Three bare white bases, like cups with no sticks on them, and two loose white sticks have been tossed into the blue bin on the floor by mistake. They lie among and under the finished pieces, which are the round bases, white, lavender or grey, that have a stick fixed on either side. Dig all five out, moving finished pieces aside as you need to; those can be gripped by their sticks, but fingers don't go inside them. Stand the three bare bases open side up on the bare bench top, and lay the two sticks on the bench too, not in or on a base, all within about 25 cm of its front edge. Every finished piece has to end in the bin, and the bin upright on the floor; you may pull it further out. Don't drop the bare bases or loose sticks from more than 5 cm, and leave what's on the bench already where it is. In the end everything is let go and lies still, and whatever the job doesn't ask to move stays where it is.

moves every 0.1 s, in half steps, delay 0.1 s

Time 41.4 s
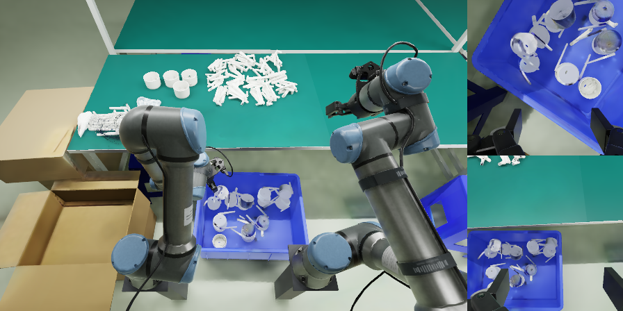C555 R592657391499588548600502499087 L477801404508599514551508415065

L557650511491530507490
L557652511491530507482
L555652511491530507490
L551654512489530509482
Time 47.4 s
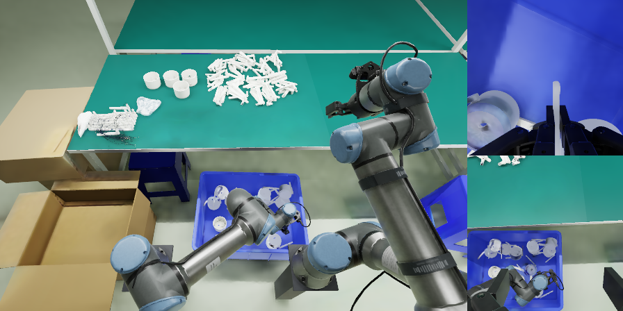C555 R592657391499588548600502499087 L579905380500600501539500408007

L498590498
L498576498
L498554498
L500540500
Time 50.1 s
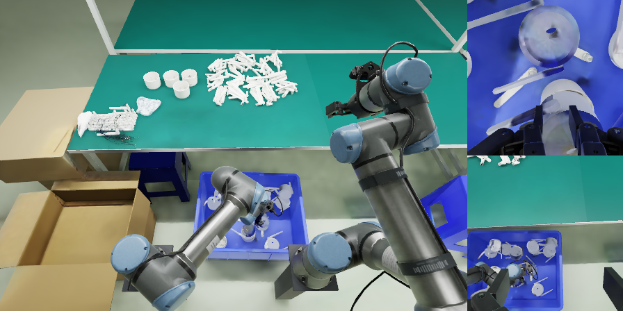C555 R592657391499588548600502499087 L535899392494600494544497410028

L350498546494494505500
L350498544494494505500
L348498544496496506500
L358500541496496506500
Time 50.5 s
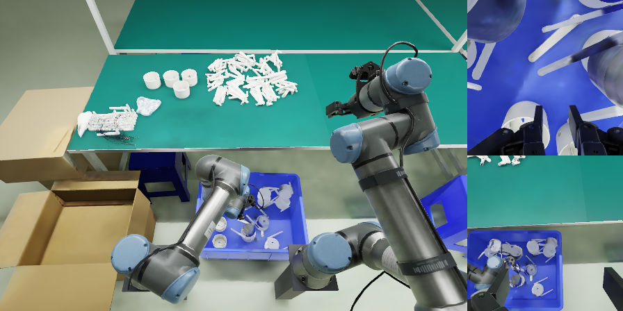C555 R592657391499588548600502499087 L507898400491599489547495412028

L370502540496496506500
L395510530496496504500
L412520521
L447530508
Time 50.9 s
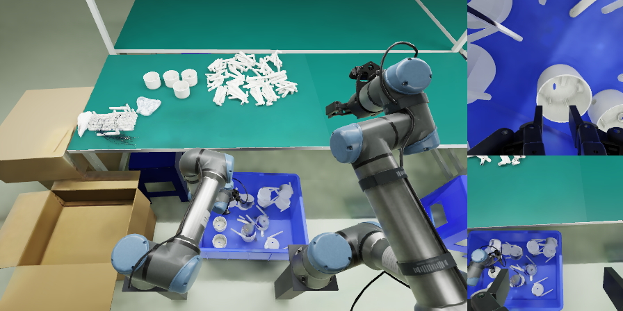C555 R592657391499588548600502499087 L485899407489598487549494413028

L470532502
L490522497
L494510498
hold
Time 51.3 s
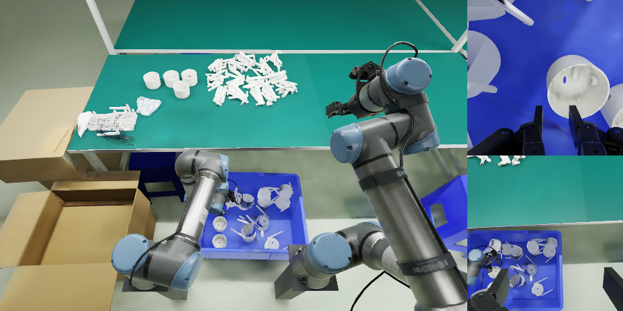C555 R592657391499588548600502499087 L479904407489598486549494413028

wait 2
L496522500
L492542499
L488566497
L488576495
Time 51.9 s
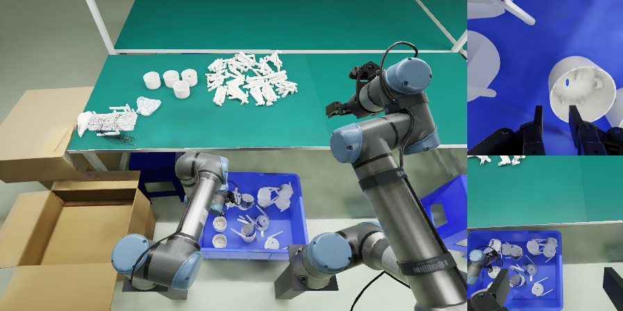C555 R592657391499588548600502499087 L479909408489598487549494413028

L491570493
L493558491
L493540491
L495532494
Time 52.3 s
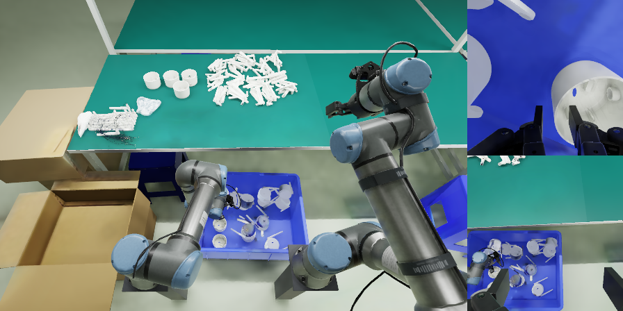C555 R592657391499588548600502499087 L477921407489598487549494413028

L496518496498500502472
L498512498498500502472
L498504498500500500473
L500502498500500500488
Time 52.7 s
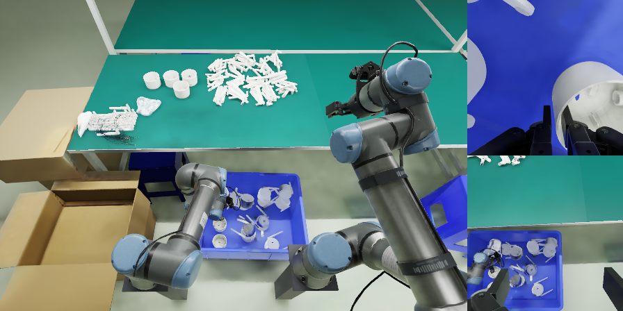C555 R592657391499588548600502499087 L476924406488598486549494413009

L500500498500500500495
L500502498500498500495
L500500498500500500495
hold
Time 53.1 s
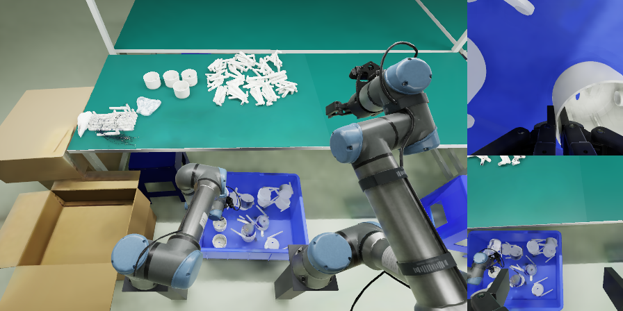C555 R592657391499588548600502499087 L476924406488598486550494413005

hold
hold
L500478498
L500456498
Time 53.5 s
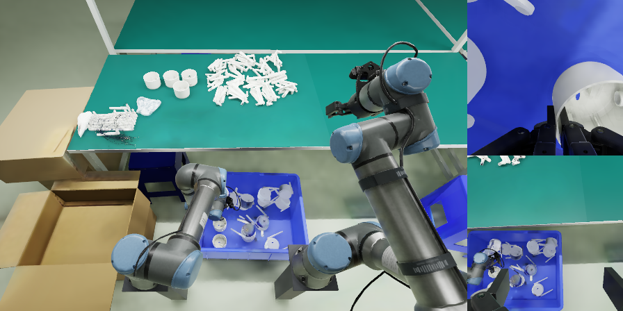C555 R592657391499588548600502499087 L476924406488598486550494413005

L502414500
L502388502
L502358498
L502348494
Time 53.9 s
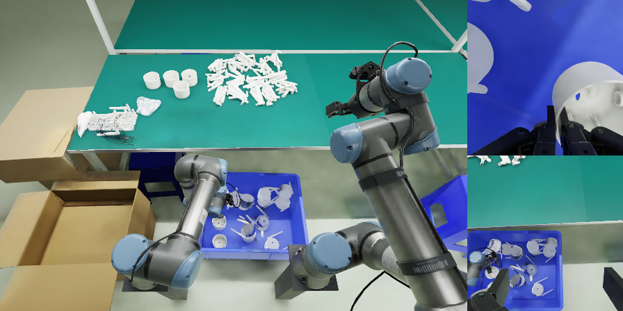C555 R592657391499588548600502499087 L476908405488598486550494413005

L501342484
L502346480
L502346478
L502344480
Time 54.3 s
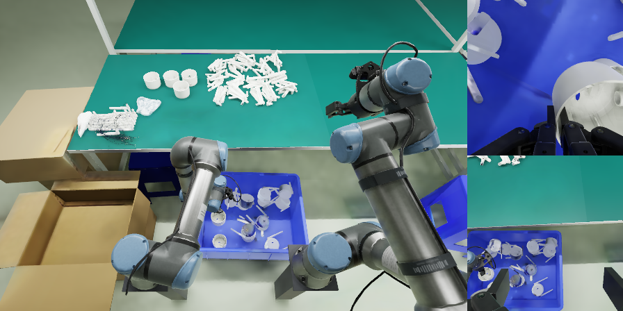C555 R592657391499588548600502499087 L476880402488598486550494413005

L499342484
L499342486
L498344494
L496344496
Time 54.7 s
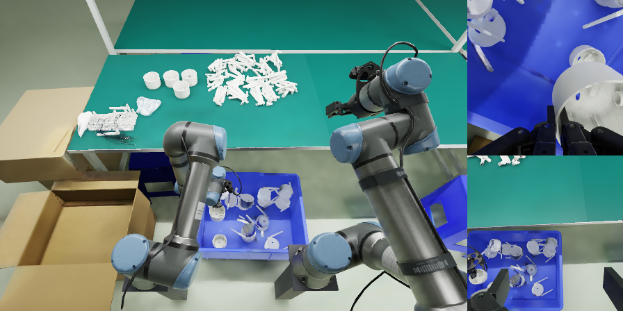C555 R592657391499588548600502499087 L476851399488598486550494413005

L496342502
L494342502
L494342502
L494344500
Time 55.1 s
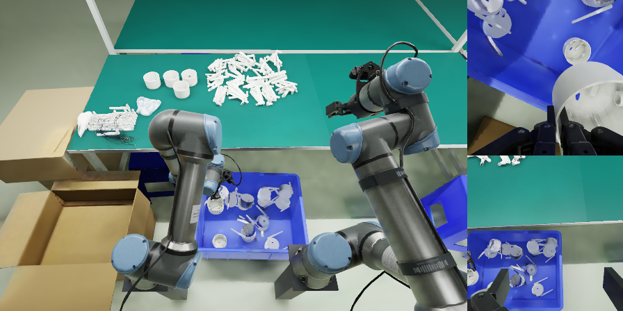C555 R592657391499588548600502499087 L475822398488598486549494413005

L494344502
L494344502
L494342502
L494342500
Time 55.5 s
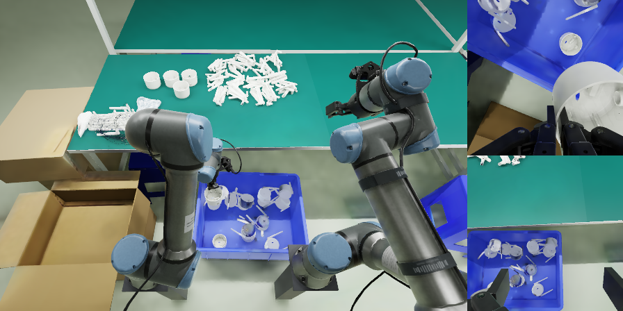C555 R592657391499588548600502499087 L474794398488598486549494413005

L492342501
L492342503
L493344517
L493348532
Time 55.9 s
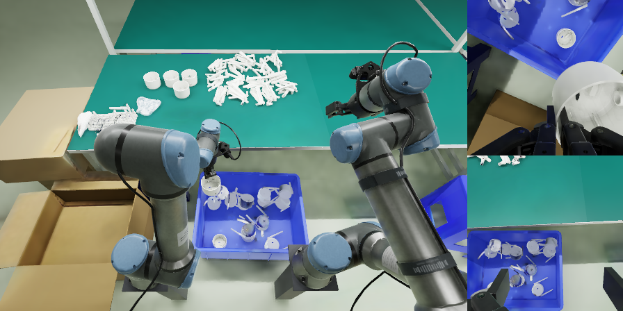C555 R592657391499588548600502499087 L472765399488598486549494413005

L494366570
L494384594
L494422628
L495450640
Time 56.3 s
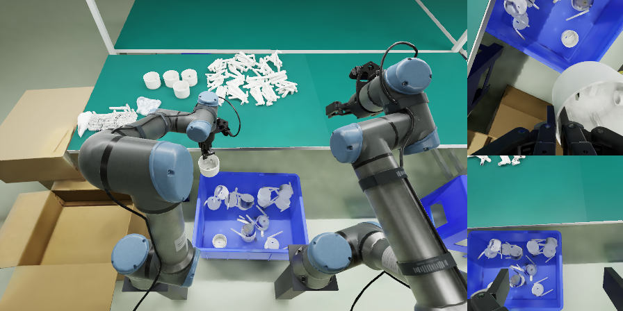C555 R592657391499588548600502499087 L472741412488598486549494413005

L496482652
L498494652
L496506652
L496506652
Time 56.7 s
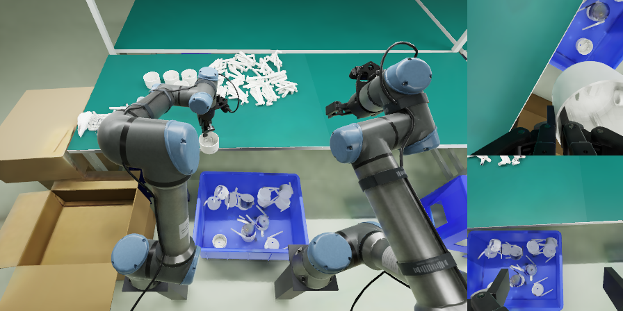C555 R592657391499588548600502499087 L471737440488598486549494413005

L496506642
L497506632
L497514604
L497522586
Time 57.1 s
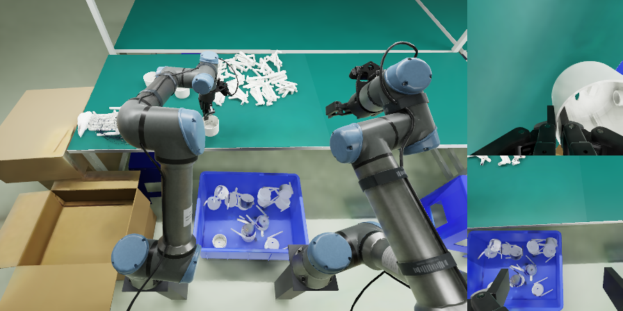C555 R592657391499588548600502499087 L470738466488598486549494413005

L498528550
L500532528
L500520506
L500510504
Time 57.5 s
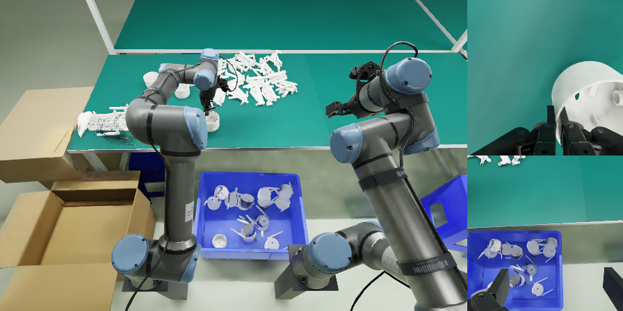C555 R592657391499588548600502499087 L470743475488598486550494413005

hold
hold
L500512500
L500526500
L500536500
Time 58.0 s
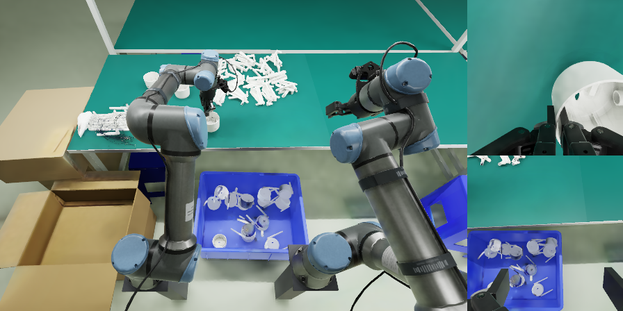C555 R592657391499588548600502499087 L470744475488598486550494413005

L500536500
L500530500
L498526498
L498516498500500500525
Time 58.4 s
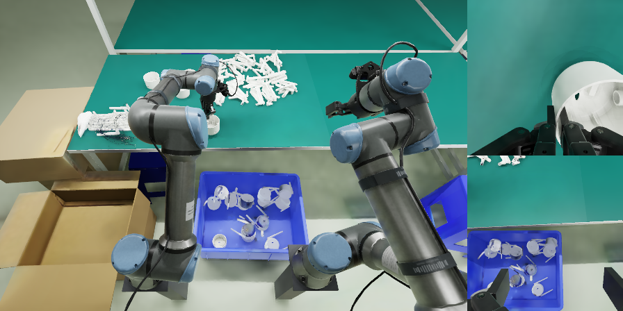C555 R592657391499588548600502499087 L470750475488598486550494413005

L498512498500500500525
L500506500500500500525
L500504498498500500514
hold
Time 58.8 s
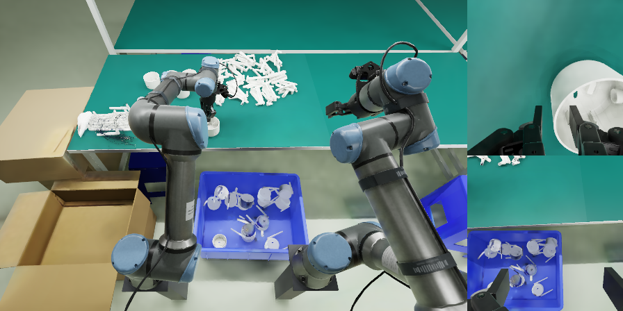C555 R592657391499588548600502499087 L470752475488598486549494413029

hold
hold
hold
L504478502
L505454506
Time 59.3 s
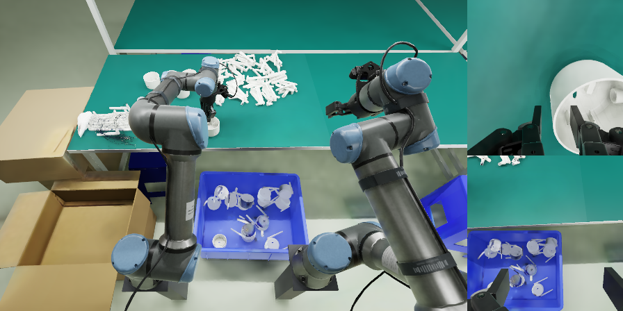C555 R592657391499588548600502499087 L470752475488598486549493413030

L510432479
L512426447
L513450393
L511478362
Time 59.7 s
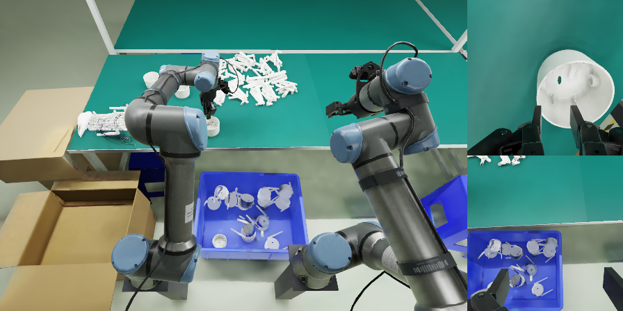C555 R592657391499588548600502499087 L472741469488598485550493413030

L509496340
L509496340
L509496340
L511496340
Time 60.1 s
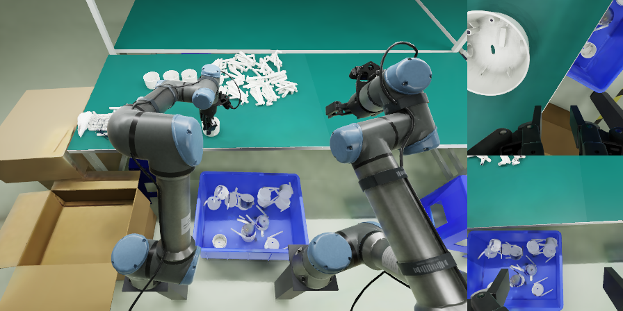C555 R592657391499588548600502499087 L473740441488598485550493413030

L511508342
L511522344
L512554356
L513576367
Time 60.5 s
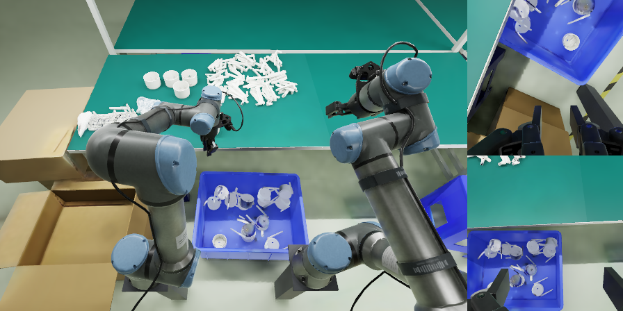C555 R592657391499588548600502499087 L475743412488598485550493413030

L516610397
L517628419
L516648451
L515654467
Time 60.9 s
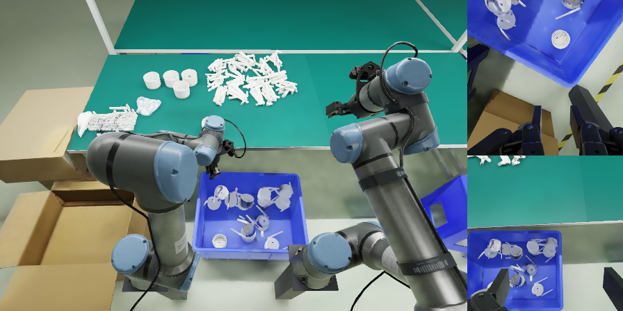C555 R592657391499588548600502499087 L477763394488598486550494413030

L516660481
L515660485
L513658487
L513658487
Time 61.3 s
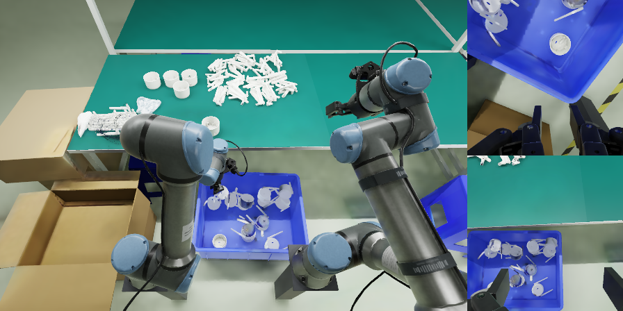C555 R592657391499588548600502499087 L480793390488598486550494413030

L515658487
L515660487
L515660487
L513658489
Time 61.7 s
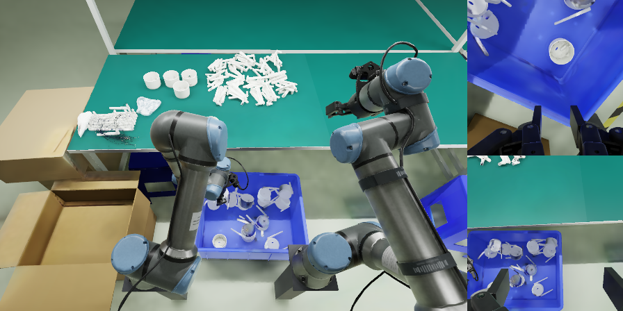C555 R592657391499588548600502499087 L483822388488598486550493413030

L509658487
L505660484
L501660482
L497660482
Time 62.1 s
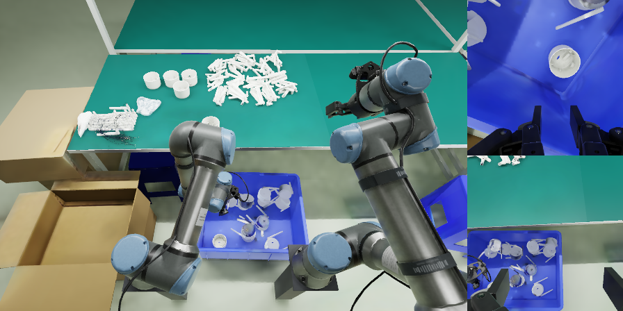C555 R592657391499588548600502499087 L484852386488598486550493413030

L492658479
L488656477
L484644479
L484632481
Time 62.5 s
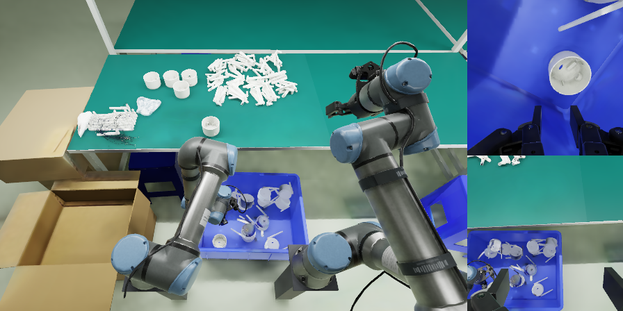C555 R592657391499588548600502499087 L483881382488598486549493413030

L485606483
L489590485
L493560491
L495544494
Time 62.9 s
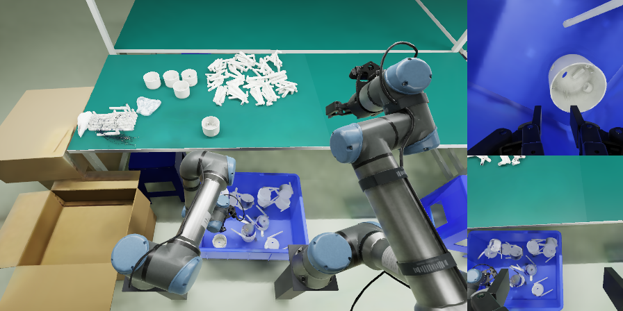C555 R592657391499588548600502499087 L480900379488598486550493413030

L496518498
L498508500
hold
hold
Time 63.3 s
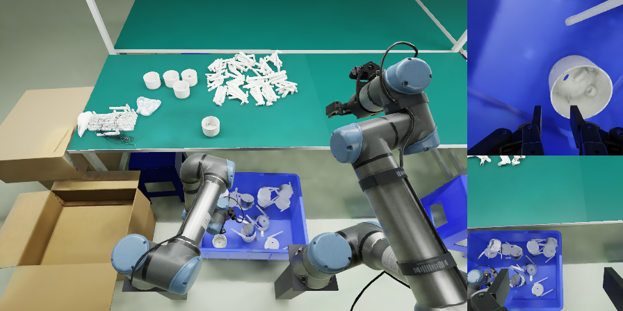C555 R592657391499588548600502499087 L480904379488598486550493413030

L496518498
L492538495
L489566491
L489578489
L491570489
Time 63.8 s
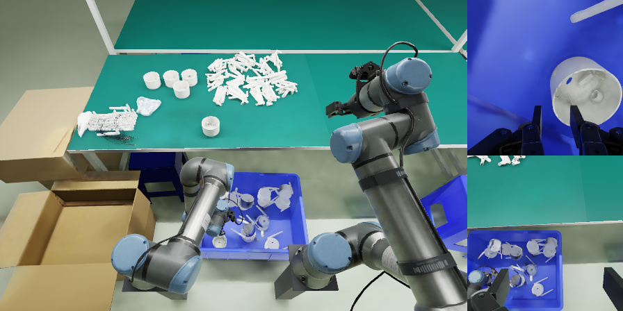C555 R592657391499588548600502499087 L479912378488598486549493413030

L493556489
L495538494
L495534494
L496520496500500500470
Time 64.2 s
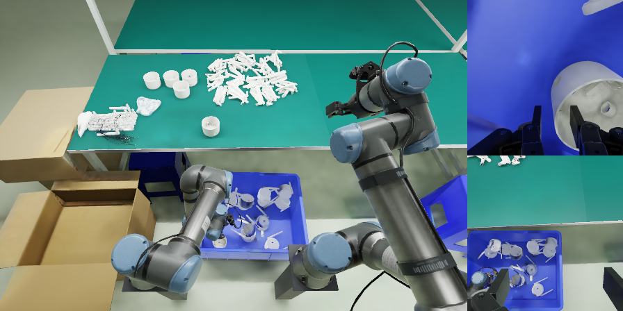C555 R592657391499588548600502499087 L477922376488598486549493413030

L496512498500500500470
L498502498500500500470
L500502500500500500486
L500500500500500500494
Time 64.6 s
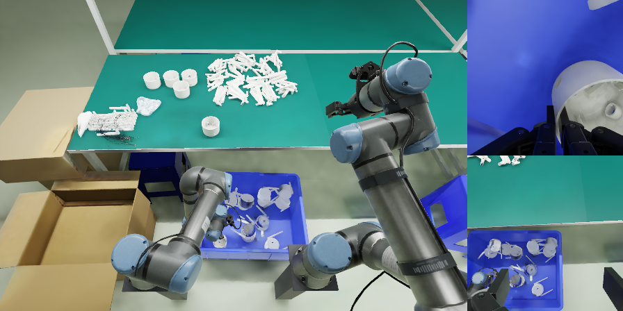C555 R592657391499588548600502499087 L477924376488598486549493413006

L500500500500500500495
L500478500500500500495
L500454500
L500410502
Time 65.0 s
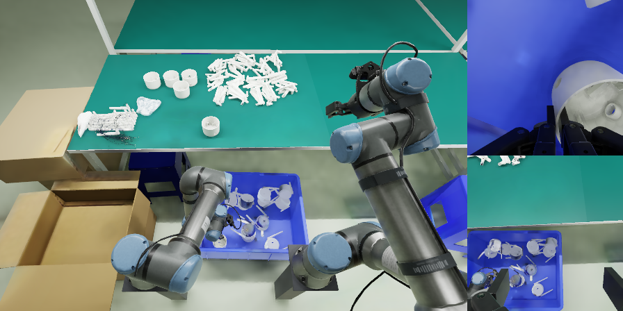C555 R592657391499588548600502499087 L477922376488598486550493413006

L500384506
L493356509
L489346515
L480340518
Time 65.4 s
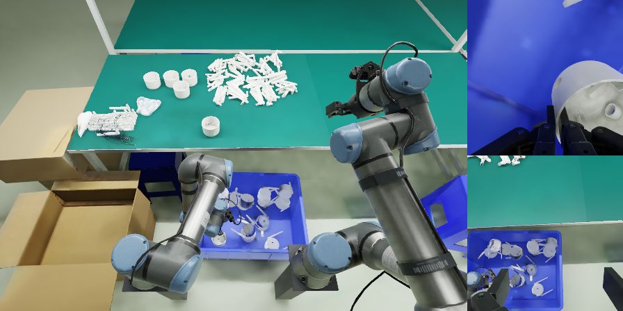C555 R592657391499588548600502499087 L476901376488598485550493413006

L474342522
L470344524
L470344526
L468344523
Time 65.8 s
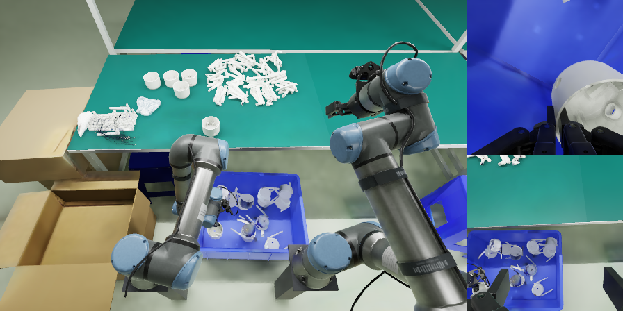C555 R592657391499588548600502499087 L471872379488598486550493413006

L468344523
L468344523
L468344523
L468344523
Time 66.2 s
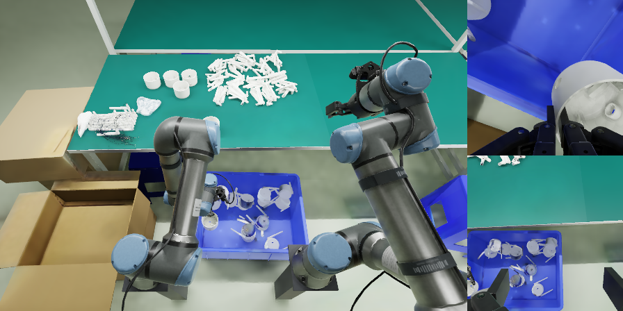C555 R592657391499588548600502499087 L466843383488598486550493413006

L468344523
L468344523
L466344521
L466344521
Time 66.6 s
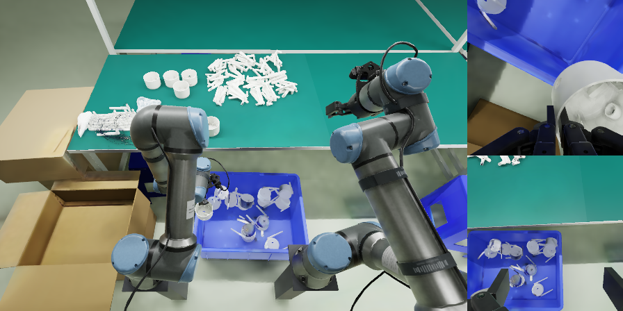C555 R592657391499588548600502499087 L460814387488598485550493413006

L468344521
L468344523
L468344521
L466342523
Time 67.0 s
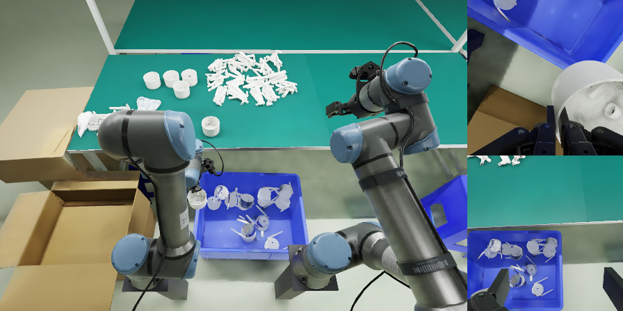C555 R592657391499588548600502499087 L454786391488598485550493413006

L468342523
L467348539
L466354551
L465372581
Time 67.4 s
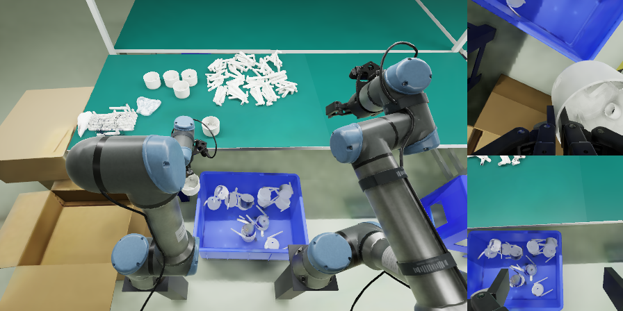C555 R592657391499588548600502499087 L448757397488598485549493413006

L466386602
L469422632
L472448644
L477480655
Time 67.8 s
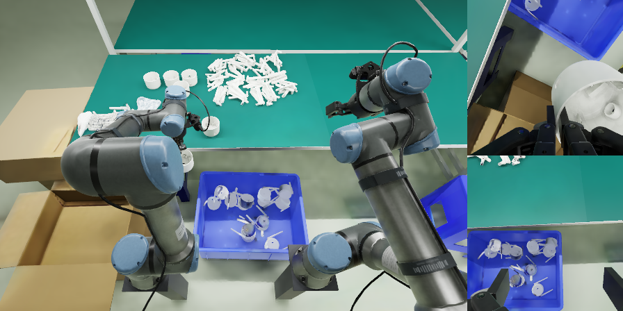C555 R592657391499588548600502499087 L442738417488598486550493413006

L481494655
L481506655
L481506655
L482506647
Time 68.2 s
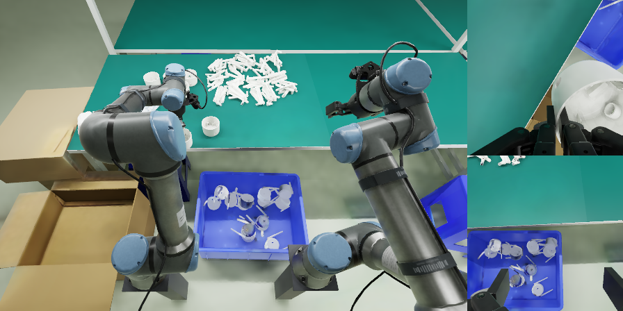C555 R592657391499588548600502499087 L439737446488598486550493413006

L485506637
L487512609
L489520589
L494528552
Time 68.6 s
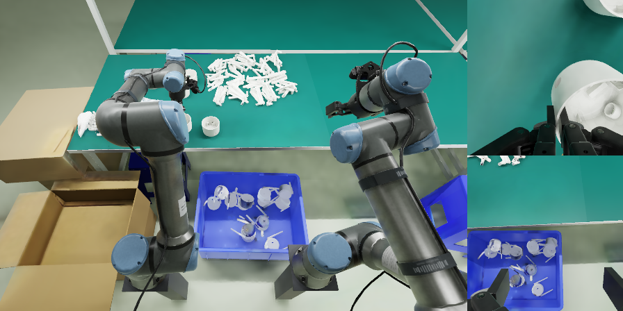C555 R592657391499588548600502499087 L436739469488598486550493413006

L496532530
L497520508
L498508504
hold
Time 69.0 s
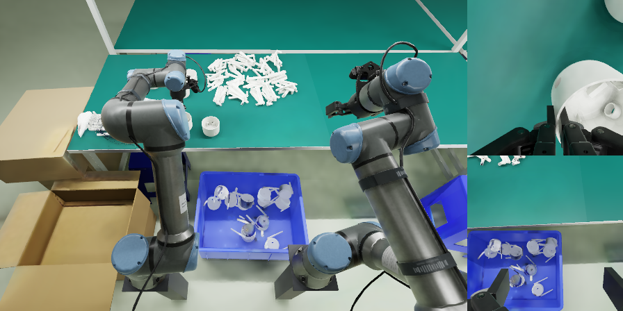C555 R592657391499588548600502499087 L435743475488598486550493413006

hold
L498512500
L498528500
L500536500
L500536500
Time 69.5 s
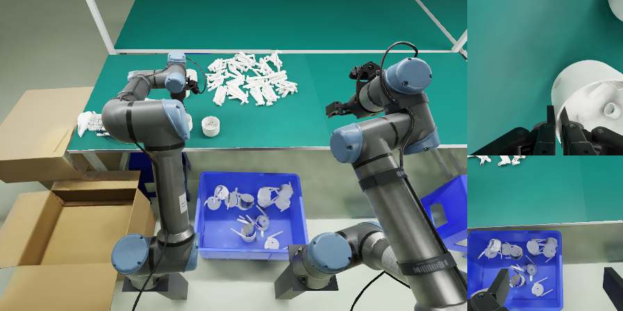C555 R592657391499588548600502499087 L435746475488598486550494413006

L500528500
L500524498
L500516498500500500525
L500512498500500500525
